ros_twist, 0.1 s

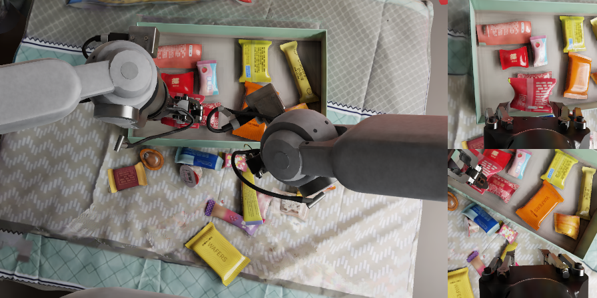R 363 -67 97, 15 10 -98, 62 -79 1, 37. L 413 91 83, 12 -18 -98, 4 -98 19, 68. Camera 120 -30 1170, 22 3 -97, 14 -99 0

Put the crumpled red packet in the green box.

right_twist: {linear: {x: -0.045, y: 0.024, z: -0.009}, angular: {x: -0.04, y: -0.01, z: -0.73}}
right_gripper: {position: 0.036}
left_twist: {linear: {x: 0.035, y: 0.024, z: -0.084}, angular: {x: -0.09, y: -0.08, z: -0.47}}
left_gripper: {position: 0.066}
